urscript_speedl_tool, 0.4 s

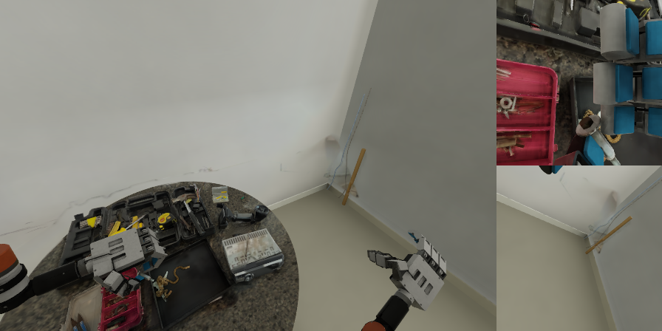R 508 674 438, -11 71 70, -99 -3 -12, 142, tips -101 -34 150, -164 -201 127, -134 -218 125, -105 -237 123. L -321 640 347, -10 98 18, 44 -12 89, 0, tips -98 74 130, -83 89 115, -48 86 87, -24 102 78. Base. Camera 719, 0 55 83, 100 0 0

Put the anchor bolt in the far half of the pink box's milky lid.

speedl(in_tool([0.000, 0.000, 0.000, 0.00, 0.00, 0.00]), a=5) # right
rq_move(1) # right
set_thumb([0.000, 0.000, 0.000]) # right
set_index([0.000, 0.000, 0.000]) # right
set_middle([0.000, 0.000, 0.000]) # right
set_ring([0.000, 0.000, 0.000]) # right
speedl(in_tool([0.170, -0.133, 0.008, -0.13, 0.09, -0.29]), a=5) # left
rq_move(255) # left
set_thumb([0.000, 0.000, 0.000]) # left
set_index([0.000, 0.000, 0.000]) # left
set_middle([0.000, 0.000, 0.000]) # left
set_ring([0.000, -0.001, -0.002]) # left
set_base([0.000, 0.000, 0.002])
